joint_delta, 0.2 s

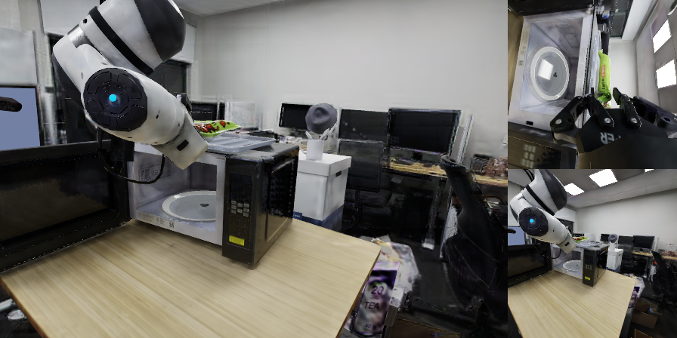R joints 1 -3 -30 -141 101 116 -47, 576 -84 296, 79 57 -21, 16 13 98, 47. Camera 144 -597 373, 78 57 -24, 60 -80 6

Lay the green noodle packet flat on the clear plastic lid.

R499493499496496500503499
